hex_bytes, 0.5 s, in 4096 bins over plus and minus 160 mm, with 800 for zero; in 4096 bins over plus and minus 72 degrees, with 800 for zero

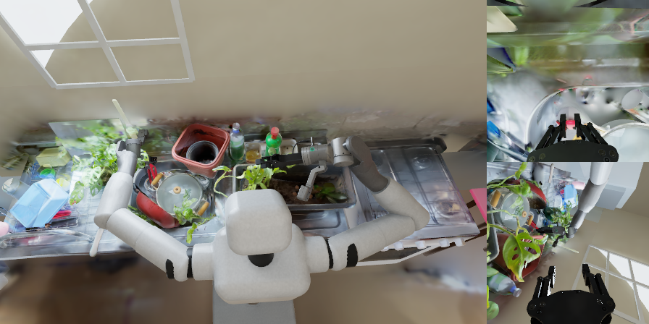R 54 803 458, -93 36 5, -36 -90 -24, 46. L -467 1187 684, -4 95 31, 99 1 10, 14. Camera 1242, -1 87 50, 100 1 0

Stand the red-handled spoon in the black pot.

8008008008008008005BC8097FB7F38057FA7F0E7C
